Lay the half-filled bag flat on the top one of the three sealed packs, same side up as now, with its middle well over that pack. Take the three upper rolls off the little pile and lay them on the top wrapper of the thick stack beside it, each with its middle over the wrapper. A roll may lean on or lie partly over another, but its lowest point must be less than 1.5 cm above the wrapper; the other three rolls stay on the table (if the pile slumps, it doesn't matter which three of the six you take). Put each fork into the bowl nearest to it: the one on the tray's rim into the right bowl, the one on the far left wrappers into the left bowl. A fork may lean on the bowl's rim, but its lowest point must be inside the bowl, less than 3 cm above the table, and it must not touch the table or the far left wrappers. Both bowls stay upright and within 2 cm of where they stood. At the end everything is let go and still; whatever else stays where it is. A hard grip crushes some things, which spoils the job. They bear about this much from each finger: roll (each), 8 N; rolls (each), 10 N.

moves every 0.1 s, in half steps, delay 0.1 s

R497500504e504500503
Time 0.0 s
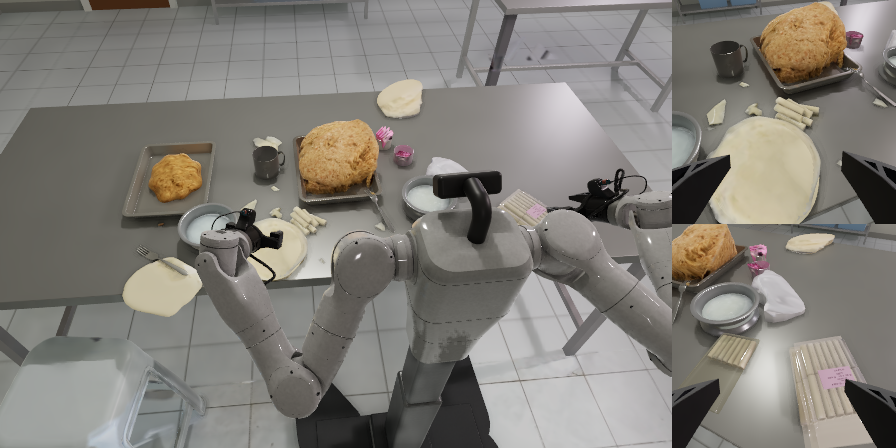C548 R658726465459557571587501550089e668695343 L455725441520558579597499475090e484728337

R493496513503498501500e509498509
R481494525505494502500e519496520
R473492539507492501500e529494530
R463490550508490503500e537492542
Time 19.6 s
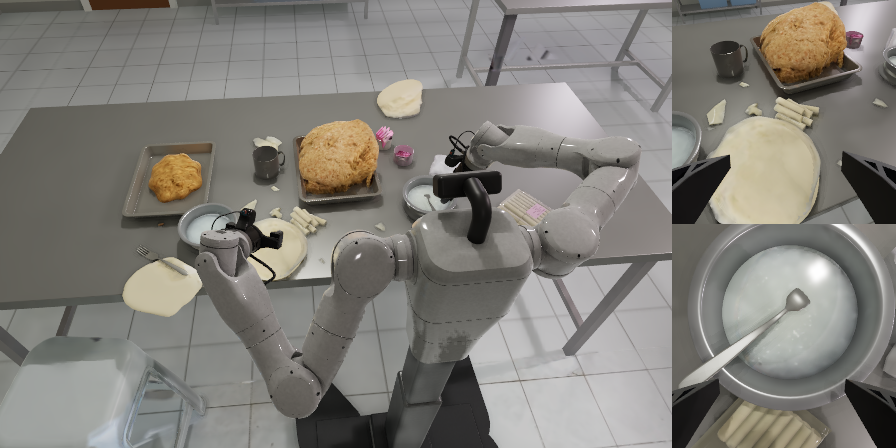C548 R596760507472595513558506581090e665673446 L455725441520558579597499475090e484728337

R528500488503476501500
R526500485502474504500
R525500487502478504500
R525502487502478504500
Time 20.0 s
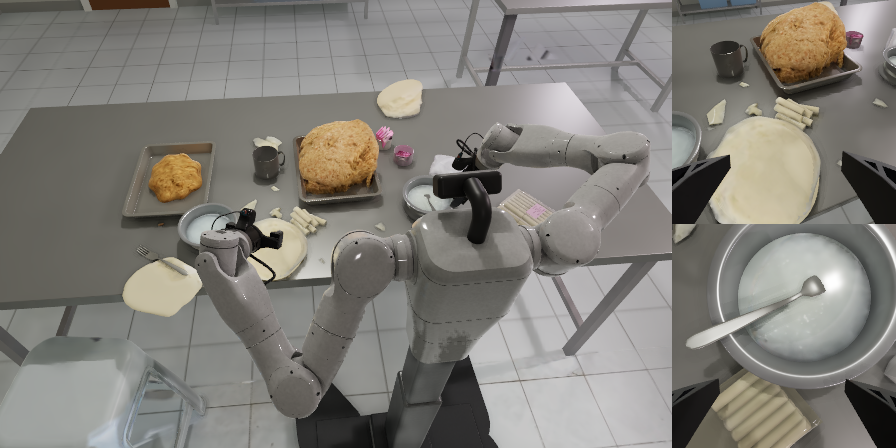C548 R601760504468594509542506590090e667668443 L455725441520558579597499475090e484728337

R525500487503476505500
R526500489504478503500
R526502489504476503500
R525502487503474505500
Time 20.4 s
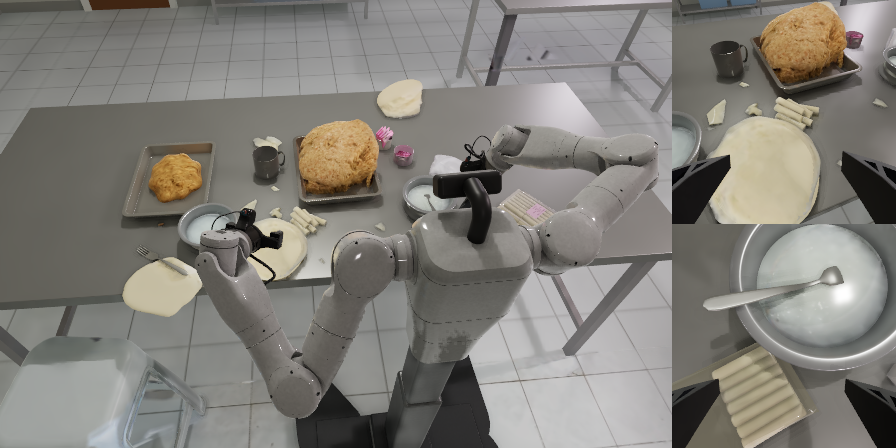C548 R606760501464593504525505597090e670667440 L455725441520558579597499475090e484728337

R524504490502480504500
R521508492502480504500e501494497
R515512490502478504500e498494501
R516514492503480501500
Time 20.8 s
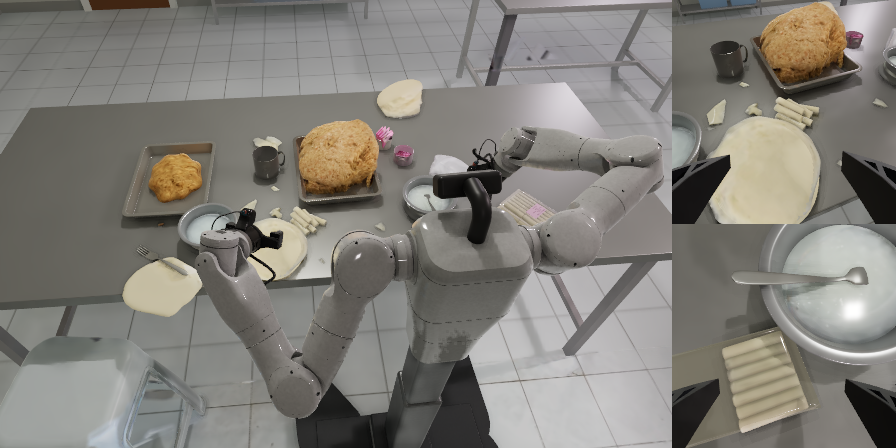C548 R609761498460591499507504600090e671667438 L455725441520558579597499475090e484728337

R509508495503486501500
R506510495500490500500
R505514493500488500500
R505516493501488502500
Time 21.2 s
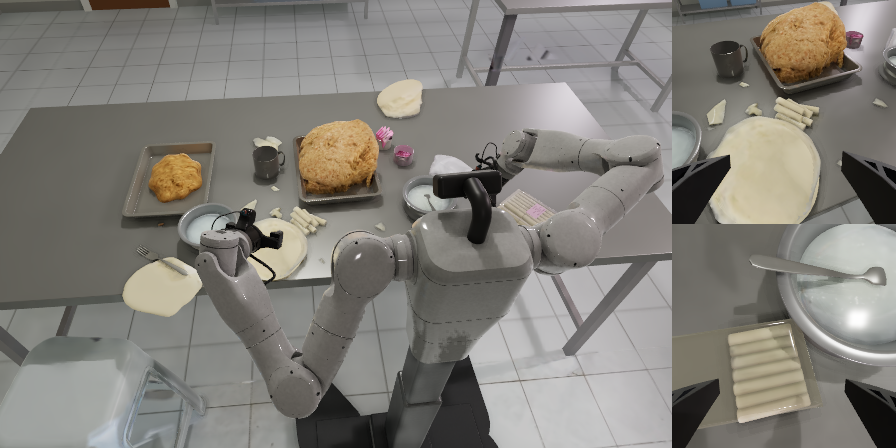C548 R611763497459591496497503600090e671667439 L455725441520558579597499475090e484728337

R504514495501488502500
R504512495500490500500
R503512496500492500500
R503510496500492500500
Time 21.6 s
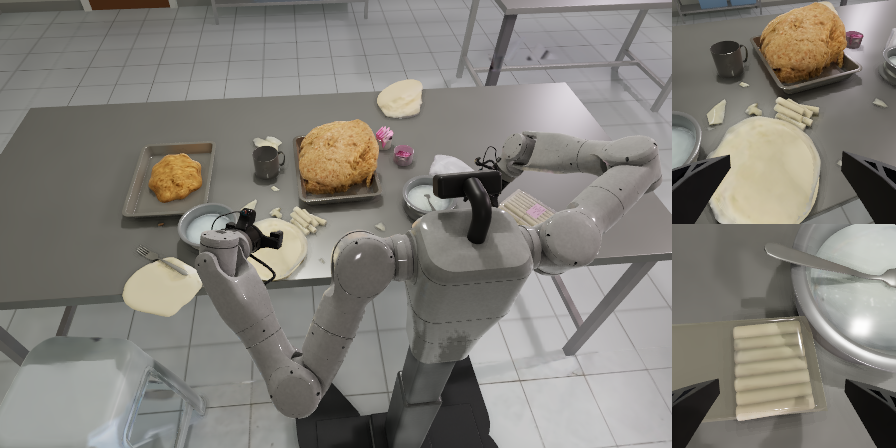C548 R612766496458591494489502599090e670668439 L455725441520558579597499475090e484728337

R504508498
R502506499500494500500
R501508497501494502500
R503508496500494500500
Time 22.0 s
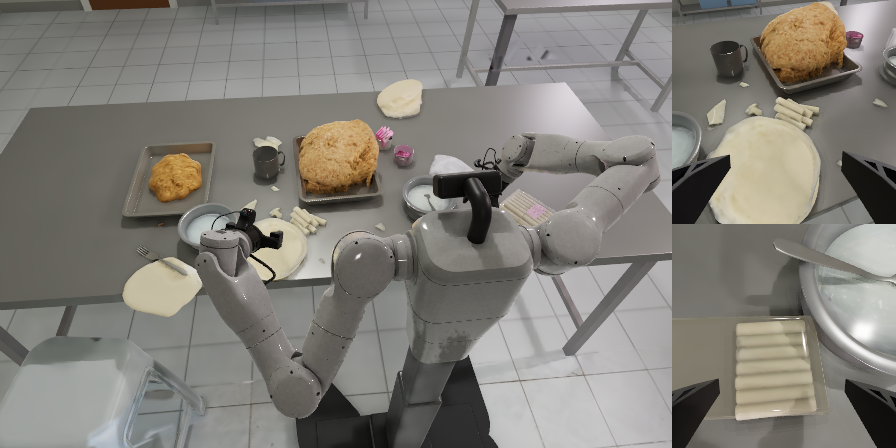C548 R612767495458590492484501599090e670668440 L455725441520558579597499475090e484728337

R504508498500494500500
R502508499
R503508496500494500500
R501508497500492500500
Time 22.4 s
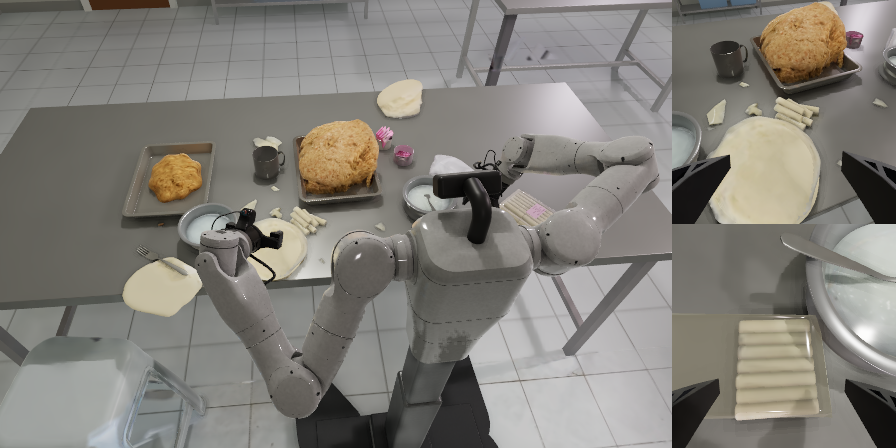C548 R612768495457590491481501598090e670669441 L455725441520558579597499475090e484728337

R503508496
R503508496500494500500
R501508497501494502500
R502510499500494500500
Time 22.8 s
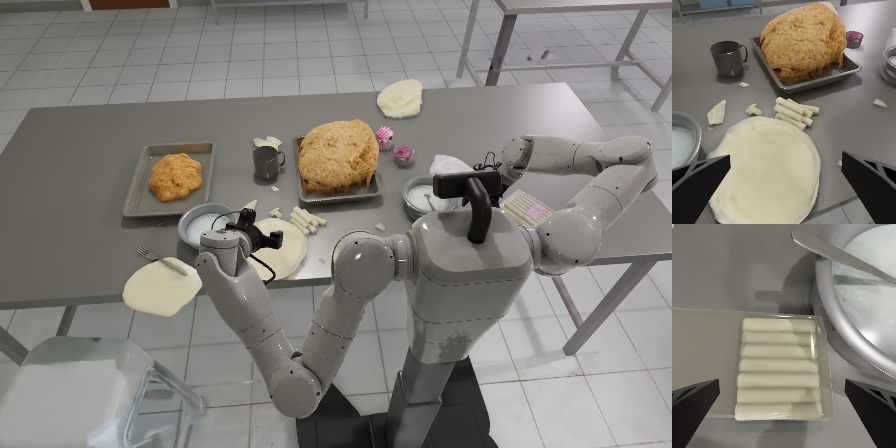C548 R612769494457590489477500597090e669669441 L455725441520558579597499475090e484728337

R502508499
R502504499
hold
hold
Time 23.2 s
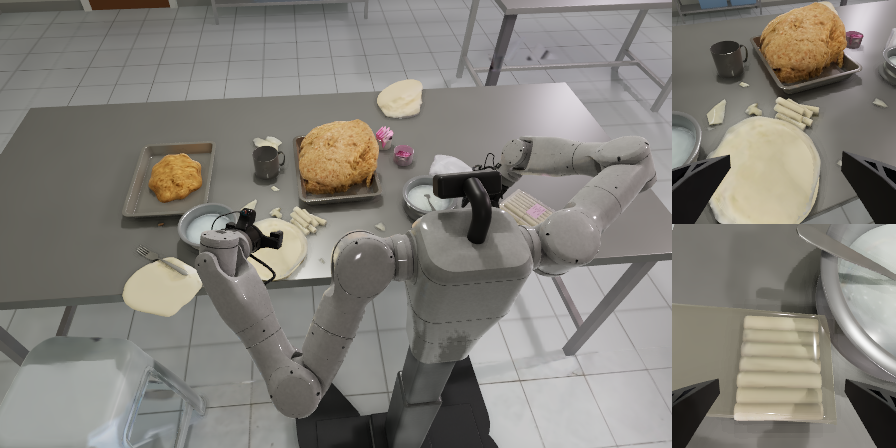C548 R612770494457590489475500597090e669670442 L455725441520558579597499475090e484728337

hold
R496512497
R491522496500502500500
R487526493
R487526491500502500500
R486526494
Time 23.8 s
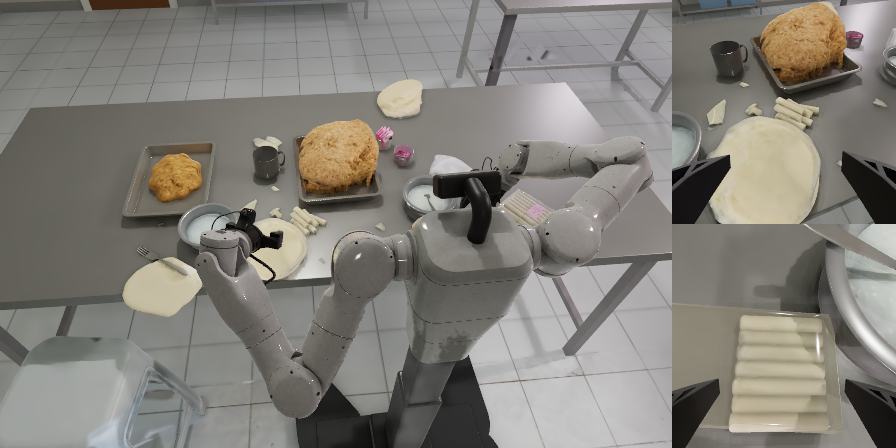C548 R611775494457590490476500597090e668671443 L455725441520558579597499475090e484728337

R488522495
R489518496
R488514499
R488514499
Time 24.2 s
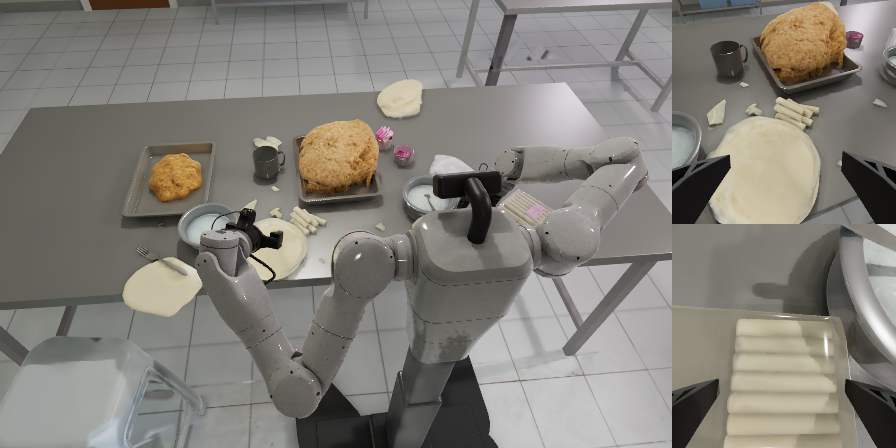C548 R609779492458590489476500597090e666673444 L455725441520558579597499475090e484728337

R491516500
R494510501500502500495
R496502500500502500495
R496498502500502500495
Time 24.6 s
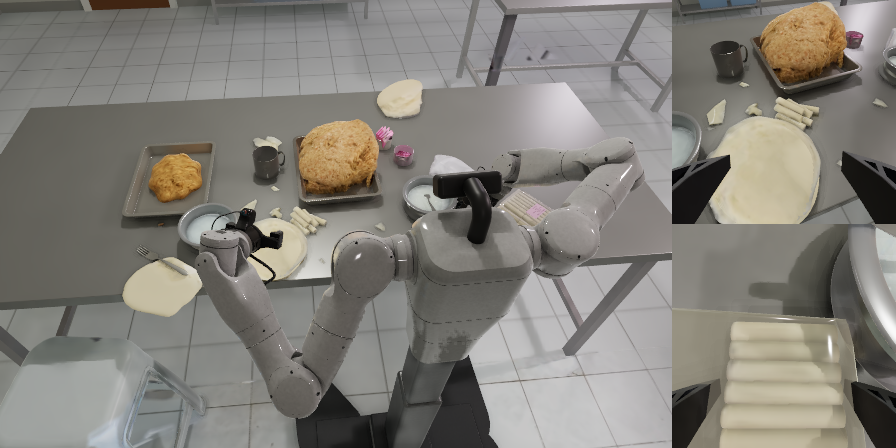C548 R607782492458590490477500597087e665674446 L455725441520558579597499475090e484728337

R498498501501500502495
R498498501501500502495
R498498501500500500495
R498498501500500500495
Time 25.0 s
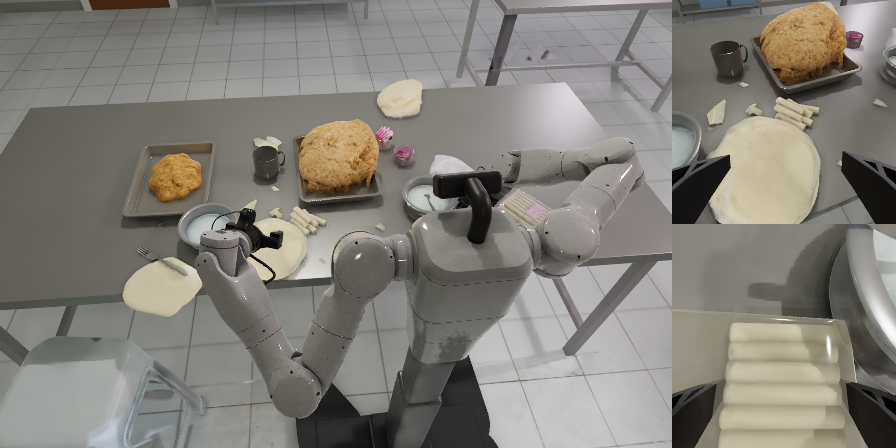C548 R607782492457590490477500597080e665674446 L455725441520558579597499475090e484728337

R498498501500500500495
R498500501500500500495
R498500501500500500495
R500498500500500500495
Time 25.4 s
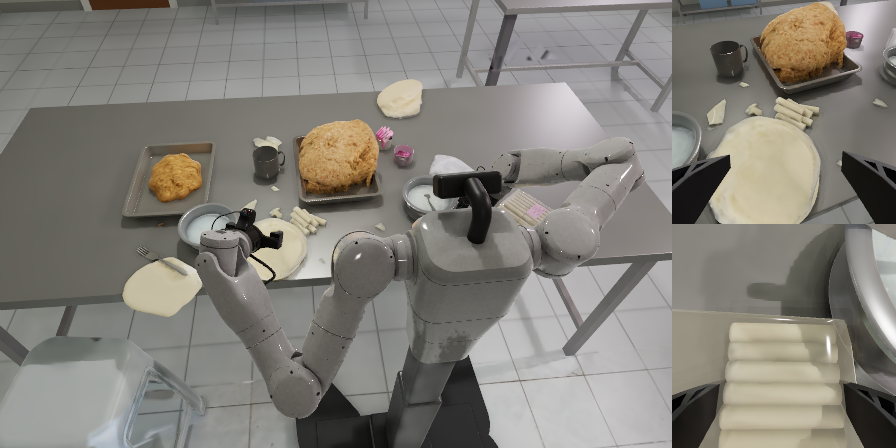C548 R607782492458590490477500597076e666674445 L455725441520558579597499475090e484728337

R507490496500500500508
R512480494
R518478491
R516480492
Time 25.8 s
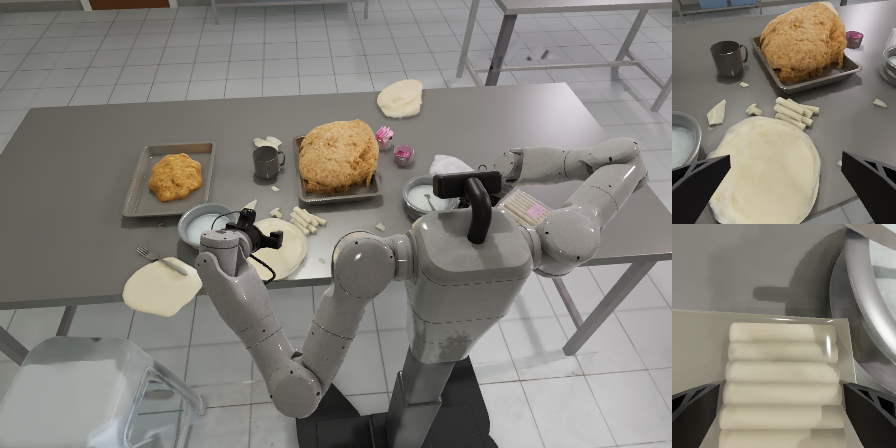C548 R608779491457590490477500597076e667673444 L455725441520558579597499475090e484728337

R513478495
R512474496
R512472496
R513474498
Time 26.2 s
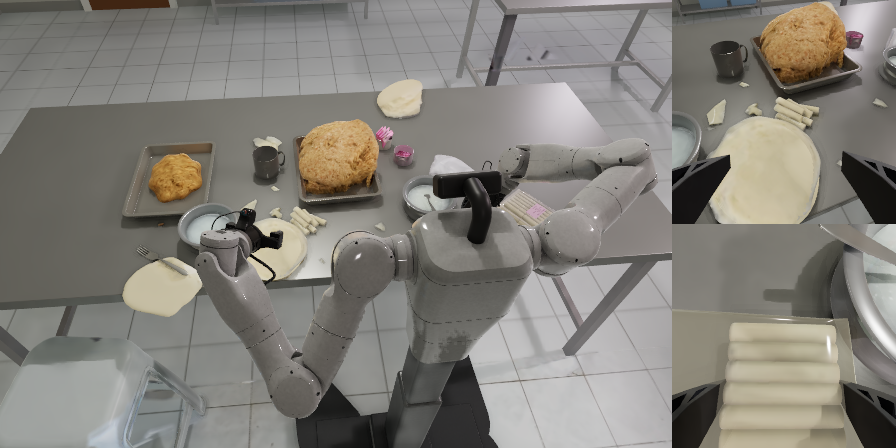C548 R611774490457590490477500597076e670671441 L455725441520558579597499475090e484728337

R511474499
R511474499
R508480498
R509480500
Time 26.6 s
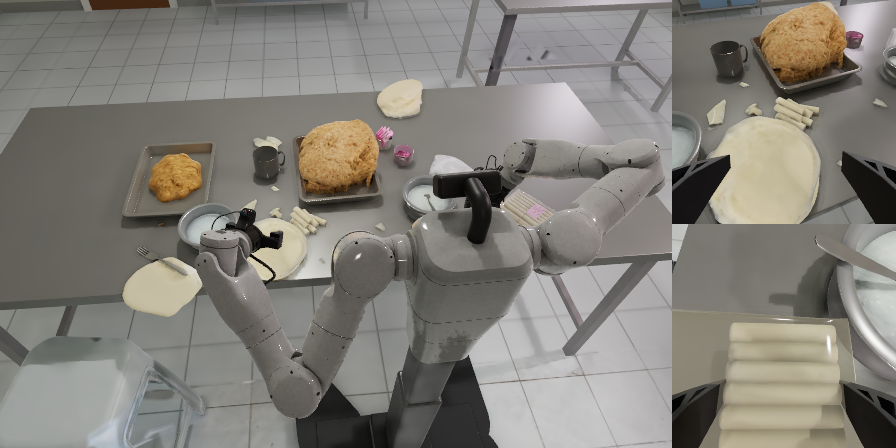C548 R612769490457590490477500597076e672669438 L455725441520558579597499475090e484728337

R509476500
R508472503
R504482500
R503494501
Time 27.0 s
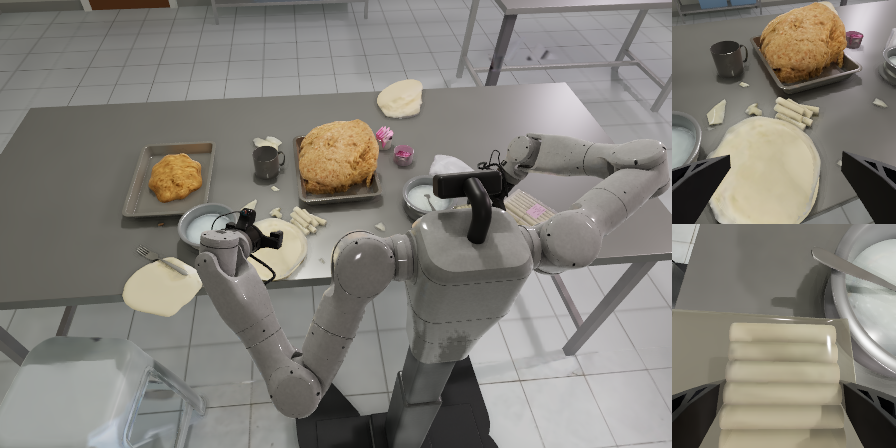C548 R613764490457590490477500597076e673668436 L455725441520558579597499475090e484728337

hold
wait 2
R508500503e502502499
R522500513498502501500e501504502
R542498530497502504500e496506506
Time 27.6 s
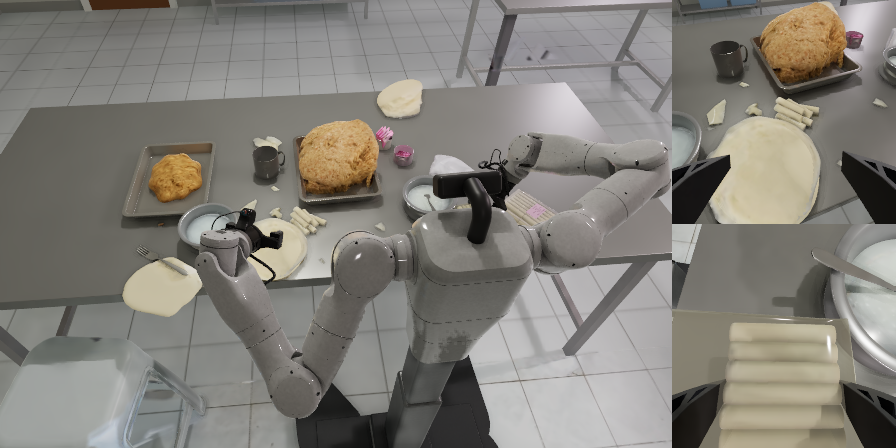C548 R615763490457590489477501597076e673668436 L455725441520558579597499475090e484728337

R563498540496502505500e494508510
R580496547497504504500e493510513
R595492550499504503500e491512513
R607490547e490514516
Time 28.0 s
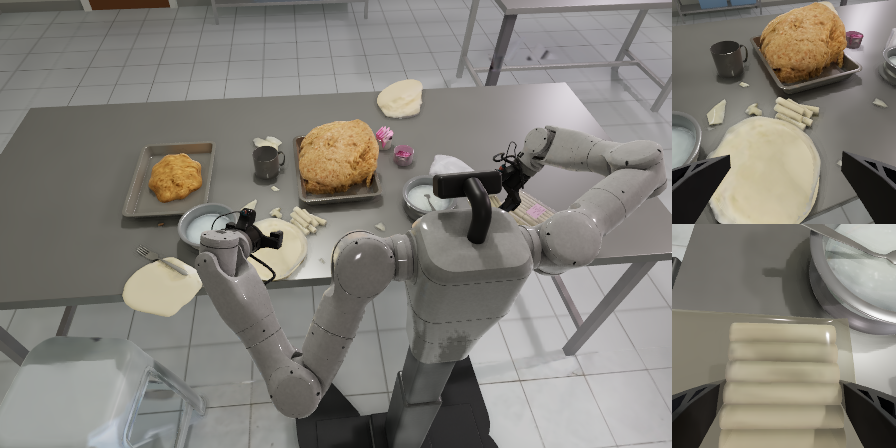C548 R628762498454588487477502597076e673669437 L455725441520558579597499475090e484728337

R613488541502500499500e490516516
R613486532503498496500e489516514
R606484527504500495500e491514513
R590486519504500495500e492512511
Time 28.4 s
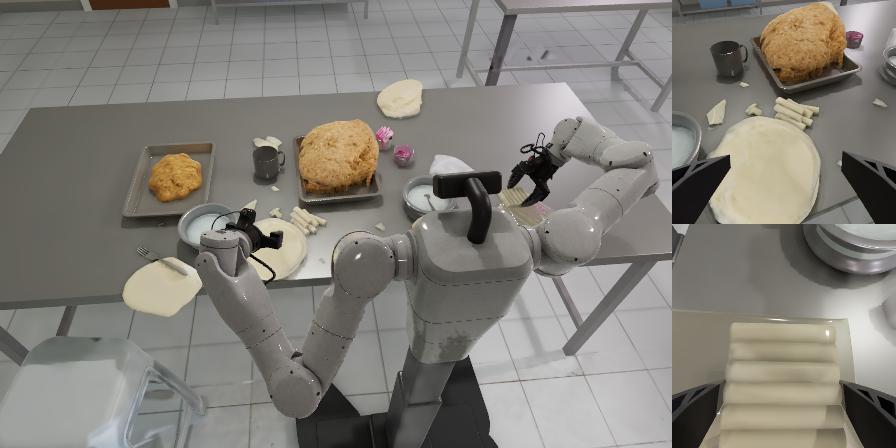C548 R651759505455588487476502597076e671672440 L455725441520558579597499475090e484728337

R571490511504498494500e495510507
R541494506e497506504
R515496503e498502501
hold
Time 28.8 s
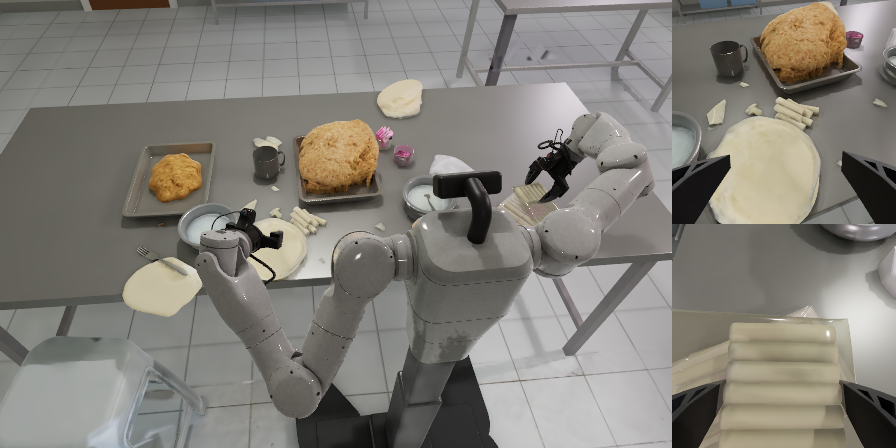C548 R663757506458590489475501597076e670674441 L455725441520558579597499475090e484728337

hold
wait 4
R501512502
R504524503
R504530503
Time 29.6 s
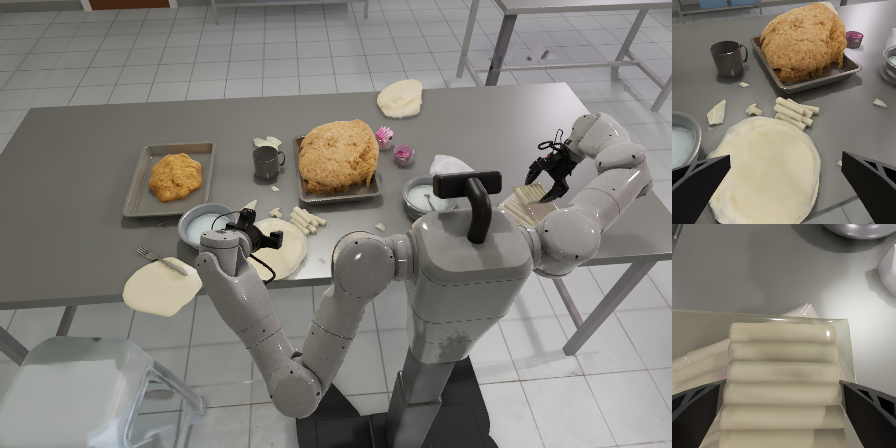C548 R664759507457590489475500597076e669675442 L455725441520558579597499475090e484728337

R504520503
R501518502
R501520502
R500520500
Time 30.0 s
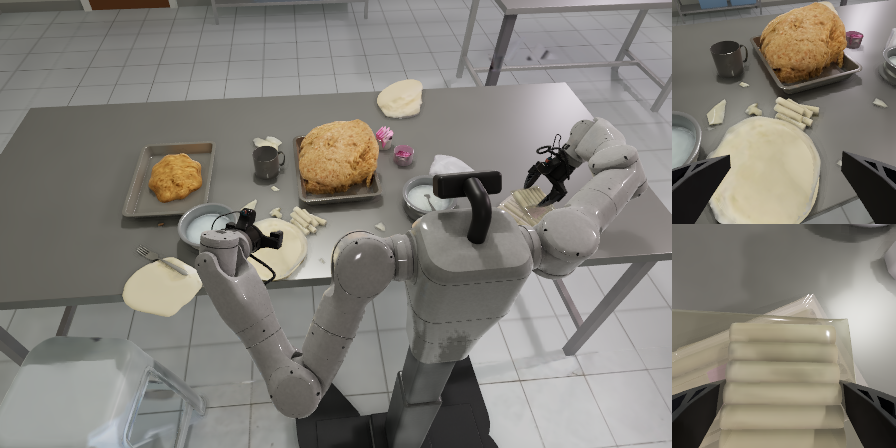C548 R664763507458590489475500597076e668678444 L455725441520558579597499475090e484728337

R501518502e491500509
R501518502e489500510
R505514497
R504506498499500498514
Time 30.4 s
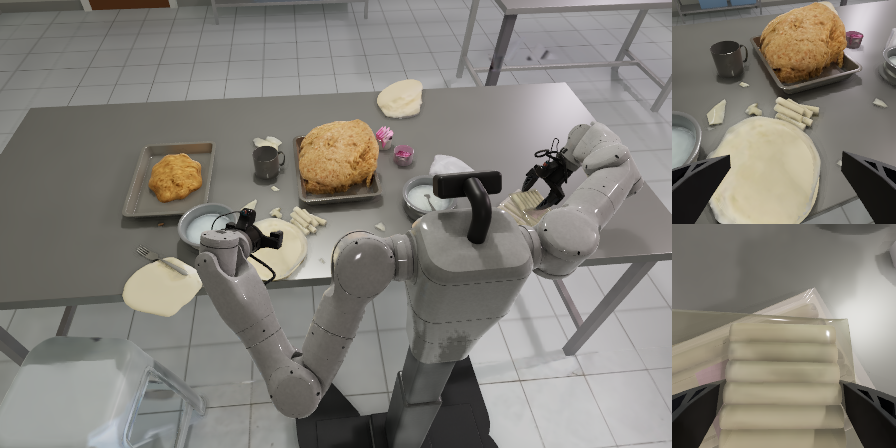C548 R664767507457590489475500597076e666679445 L455725441520558579597499475090e484728337

R502502499500500500514
R502500499500500500508
hold
hold
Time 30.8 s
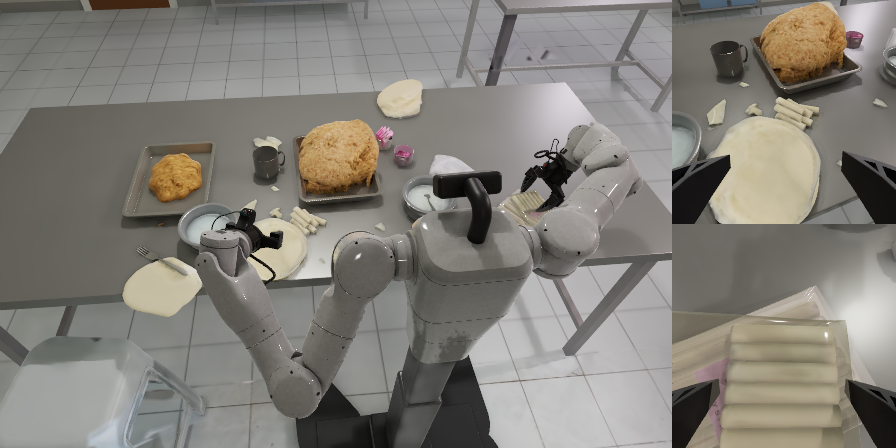C548 R664767507457590489475500597089e666679446 L455725441520558579597499475090e484728337

hold
R502488499
R502476499
R500474500
R500474500
R500472500
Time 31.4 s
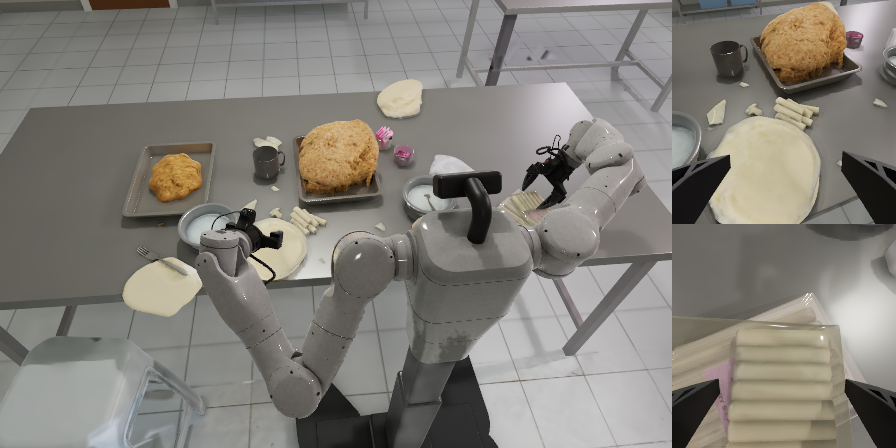C548 R664763507458590489475500597089e667677445 L455725441520558579597499475090e484728337

R500480500
R501492497
Re498490501
Re496490502
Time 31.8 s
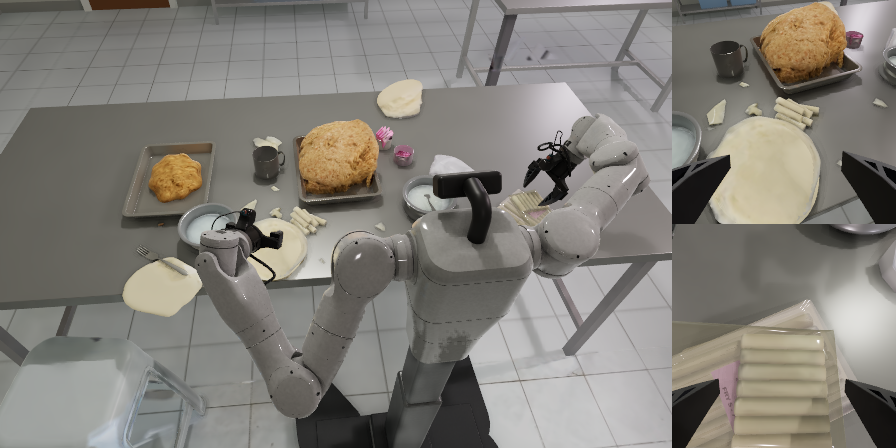C548 R664760507457590489475500597089e667675444 L455725441520558579597499475090e484728337

hold
hold
R496500502
hold
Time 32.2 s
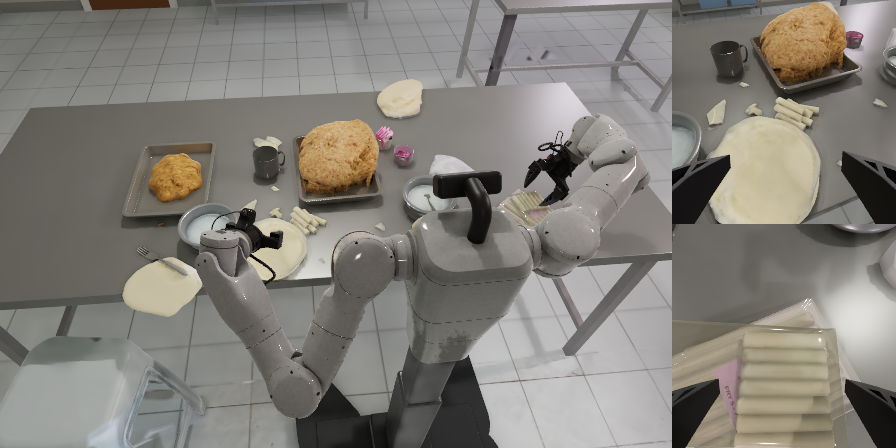C548 R664760507458590489475500597089e667673444 L455725441520558579597499475090e484728337

hold
R499490498e505490493
R497460490e516470478
R495430478e528450459
R491420469e535446444
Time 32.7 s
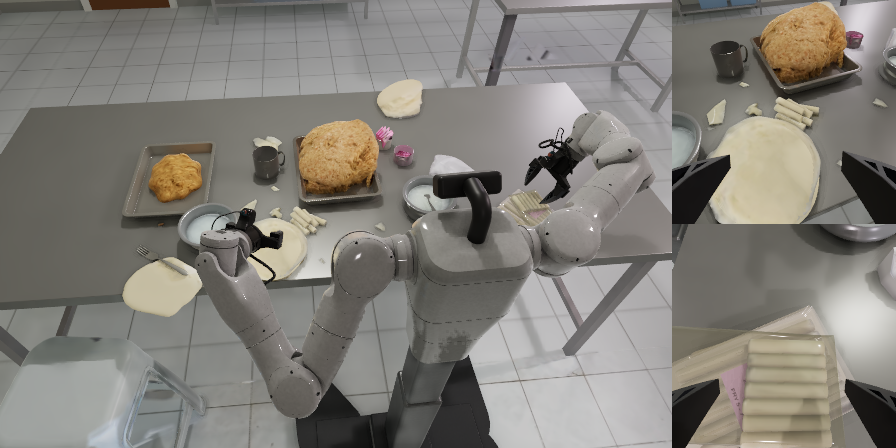C548 R664754506458590488475501597089e669670442 L455725441520558579597499475090e484728337

R485430467e533458445
R487454475e523476461
R495482489e511490481
R500498496
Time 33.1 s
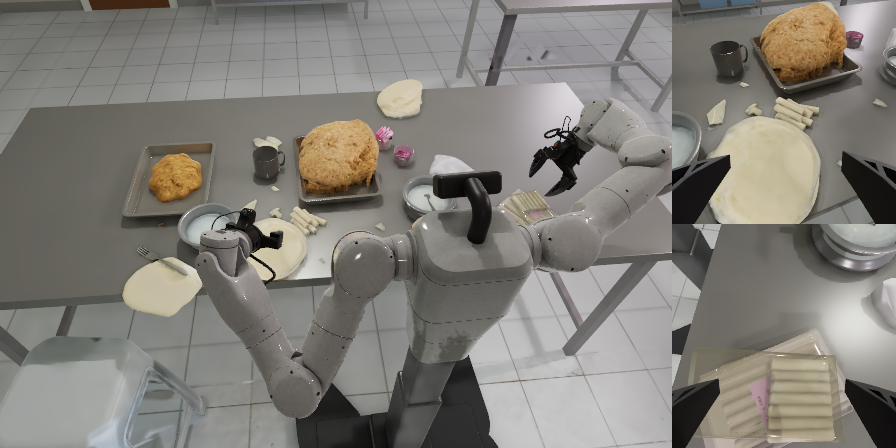C548 R661742501458590489474500597089e674663433 L455725441520558579597499475090e484728337

hold
hold
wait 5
L501500502e496498500
L502500508498504501500e487494502
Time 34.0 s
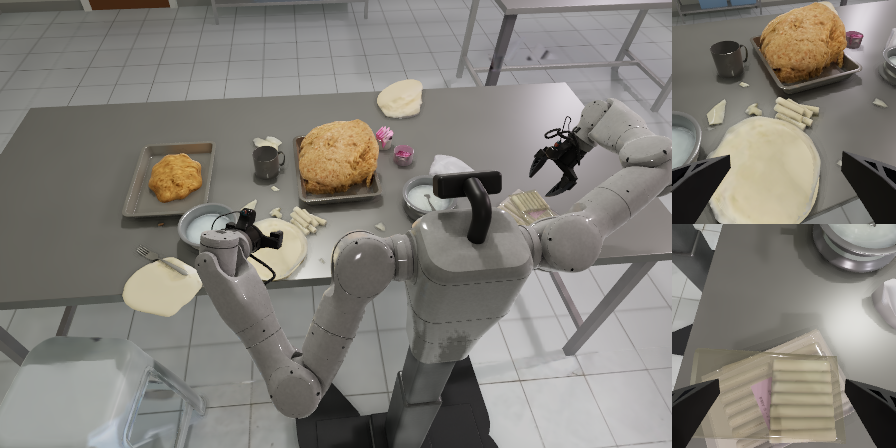C548 R661742500458590489475500597089e674663433 L455725441520558579597499476090e483727337

L504500516498510501500e473484505
L506500526496514502500e461476507
L507502532495516503500e449468510
L513502538493520504500e440458515
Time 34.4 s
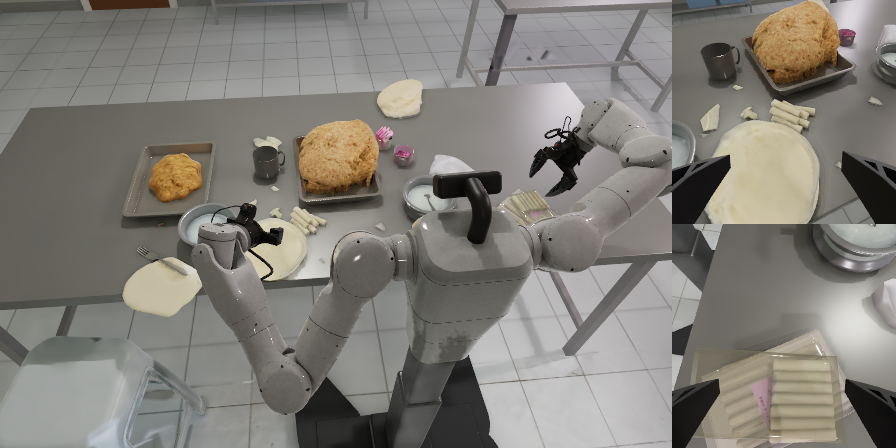C548 R661742500458590489475500597089e674663433 L456725445525560576595500469090e478724339

L515506544490522503500e432450521
L519510551488524504500e428442530
L523516554486526503500e425436538
L525522554484526504500e427428546
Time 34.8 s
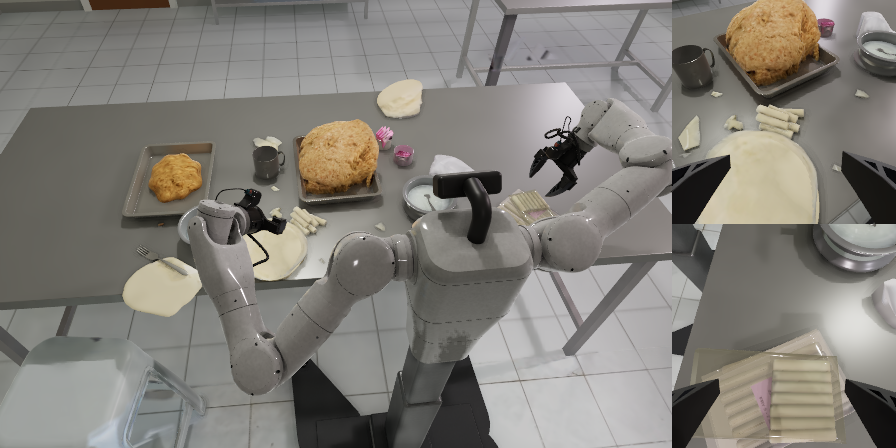C548 R661742500458590489475500597089e674663433 L459726454536564568589499454090e465714344

L526530556482524505500e430422556
L530538554479524504500e435418567
L532544553478522505500e443416578
L529550553477520507500e452414587
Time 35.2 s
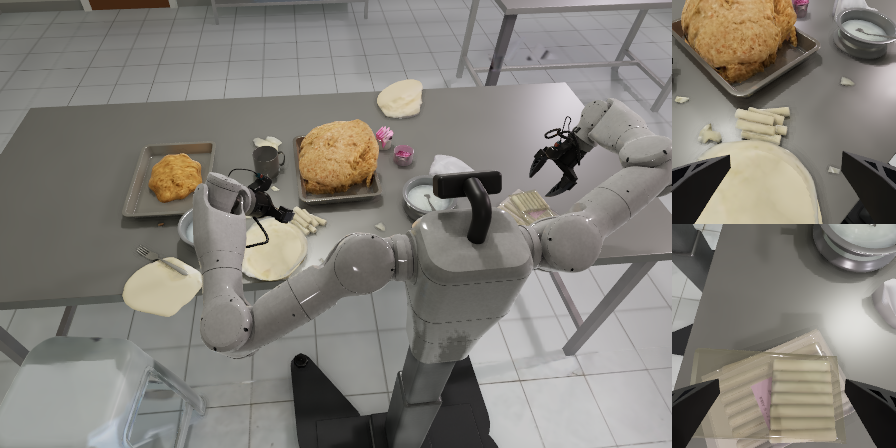C548 R661742500458590489475500597089e674663433 L465732466545572552580494440090e451698356

L527556549475518508500e462414598
L525562545474516511500e475416605
L523564545476514514500e486422610
L521568541477514516500e499430613
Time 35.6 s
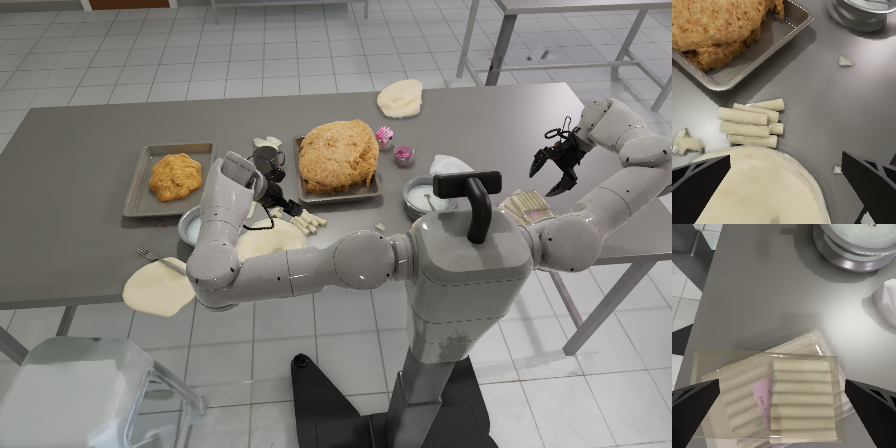C548 R661742500458590489475500597089e674663433 L470742477545582535573488433090e444681375

L514566540480512517500e511432614
L507554544483508520500e522438610
L504552543484508522500e531448605
L502554539487508522500e538458602
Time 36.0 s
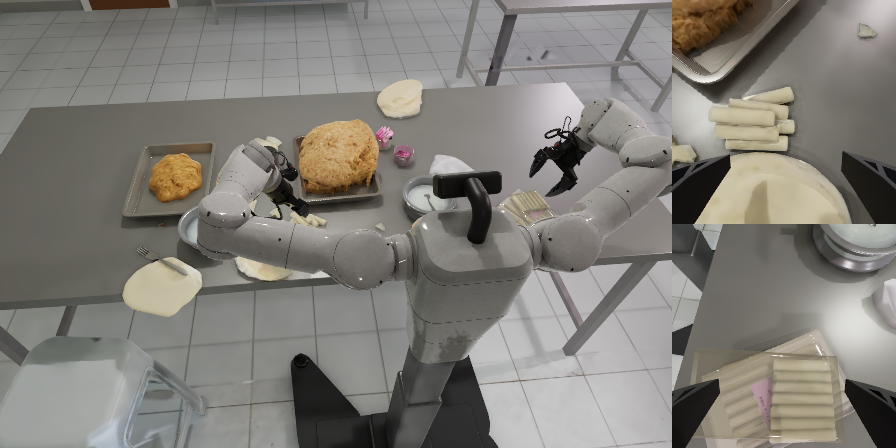C548 R661742500458590489475500597089e674663433 L473754486537591520570487430090e447669397

L501550538489506522500e543466593
L500542536490506521500e546472582
L500536536495506521500e546478573
L501530533498506519500e545484562
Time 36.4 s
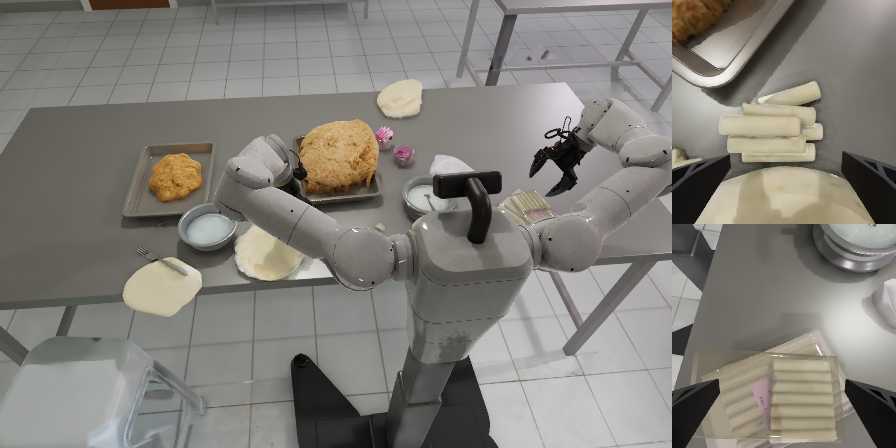C548 R661742500458590489475500597089e674663433 L473763494524596513569493428090e455662415

L501524529499506516500e540488552
L501518524497504513500e534494541
L503512519498504510500e527496531
L501508511500502504500e515498517
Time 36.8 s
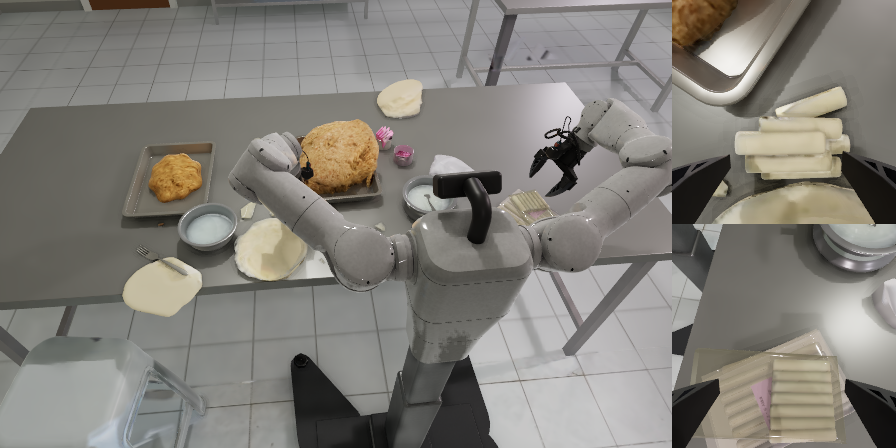C548 R661742500458590489475500597089e674663433 L474767500514598512567499425090e462660424

L500504504e505500506
L496504502
hold
hold
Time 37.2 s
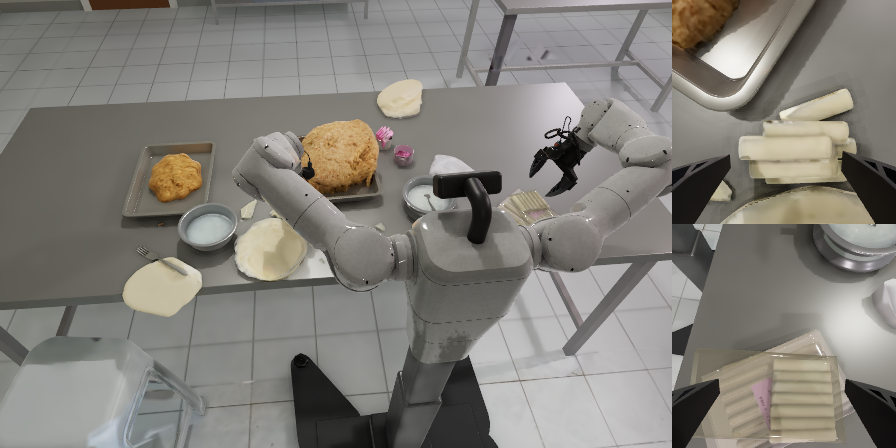C548 R661742500458590489475500597089e674663433 L474768500513598512566500425090e464660426

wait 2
L500512500
L500524500
L501530497
L502518499
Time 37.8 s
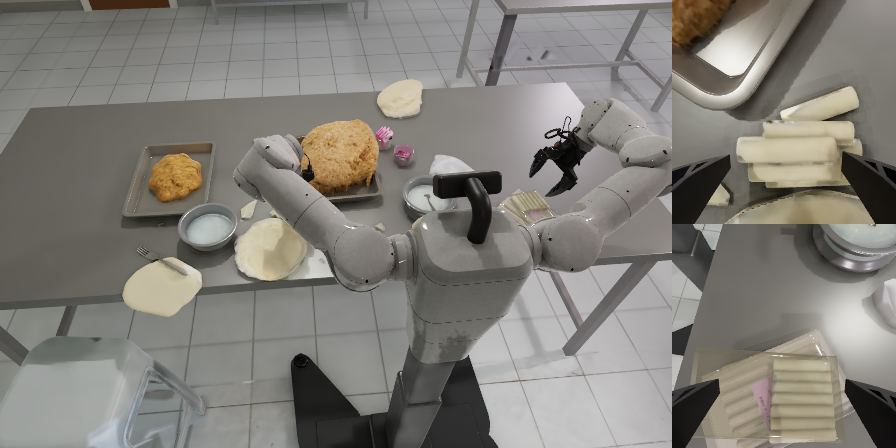C548 R661742500458590489475500597089e674663433 L473771500513598512566500425090e464661427

L503516501
L505516504
L505520502
L504518503
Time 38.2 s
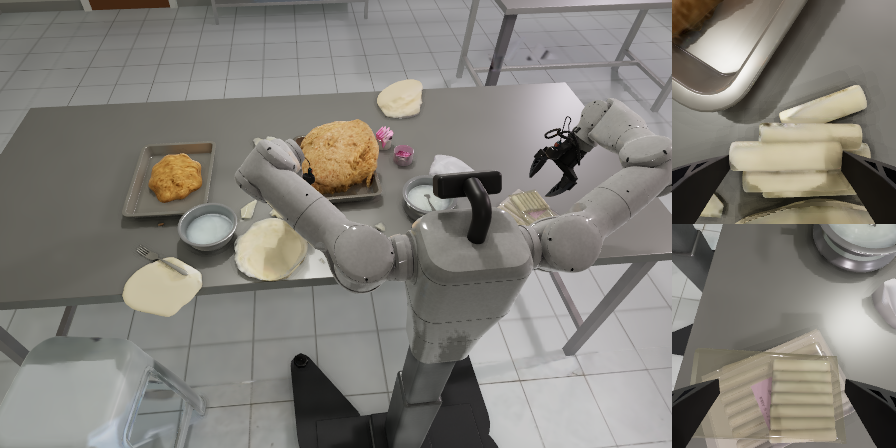C548 R661742500458590489475500597089e674663433 L474775501513598512566500425090e464663428

L503512501500500500495
L503504501500500500495
L503500501500500500495
L503498501500500500495
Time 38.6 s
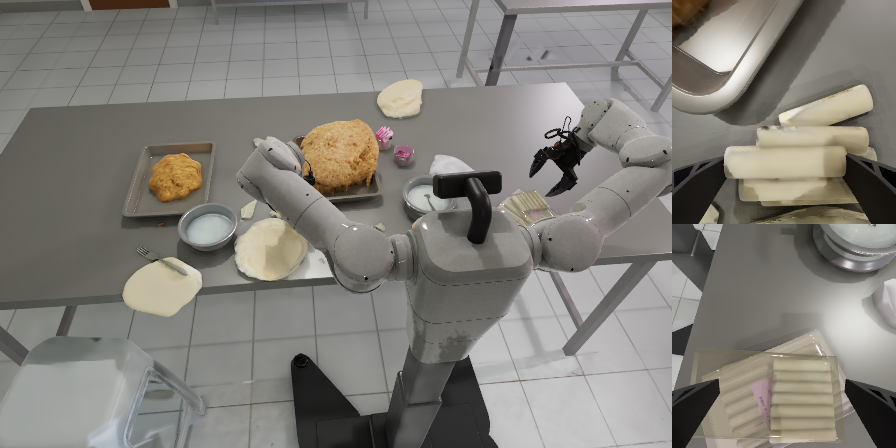C548 R661742500458590489475500597089e674663433 L474777501513598512566500425085e465665429

L503500501500500500495
L503500501500500500495
L501500502500500500495
L500500500500500500495
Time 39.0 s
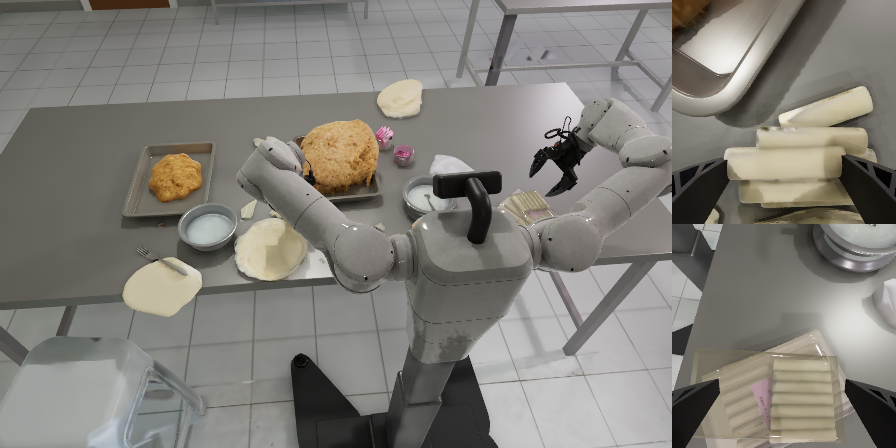C548 R661742500458590489475500597089e674663433 L474777501513598512566500425080e465664429

L500500500500500500495
L500500500500500500495
L500500500500500500508
L500488500
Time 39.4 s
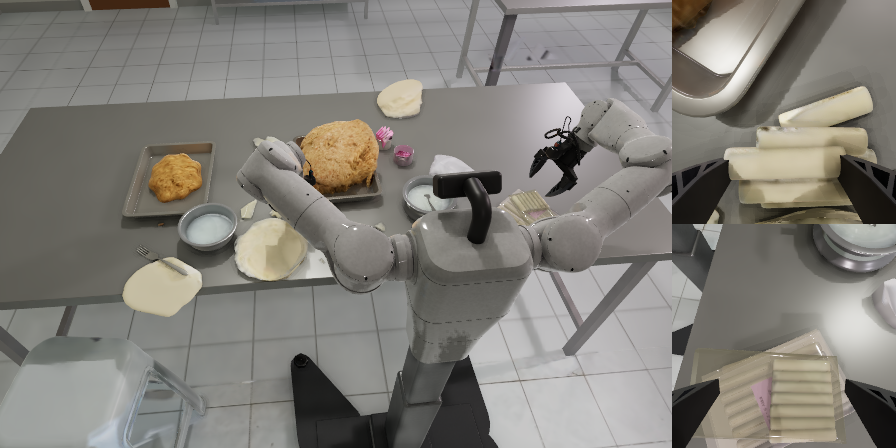C548 R661742500458590489475500597089e674663433 L474777501513598512566500425078e465664429

L500476500
L498468501
L496478500
L496480500
